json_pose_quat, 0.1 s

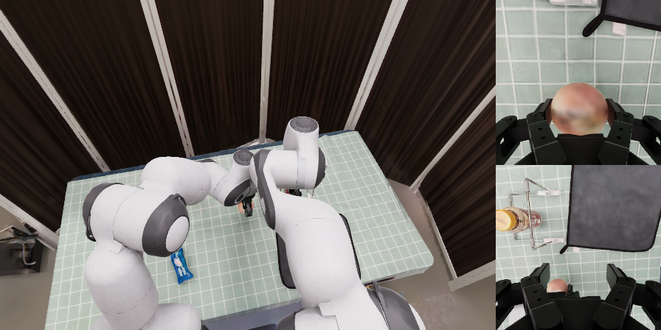R 388 -165 274, 0 0 -100, -100 -4 0, 68. L 441 -18 79, 0 0 -100, -99 -13 0, 61. Camera -109 8 1160, 57 -4 -82, -8 -100 -1
{"right": {"position": [0.388, -0.165, 0.274], "rotation": [0.001, 0.722, -0.692, 0.000], "gripper": 0.068}, "left": {"position": [0.441, -0.018, 0.079], "rotation": [0.001, -0.752, 0.660, 0.000], "gripper": 0.061}}

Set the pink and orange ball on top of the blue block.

{"left": {"position": [0.430, -0.002, 0.093], "rotation": [-0.003, -0.741, 0.672, -0.002], "gripper": 0.021}}
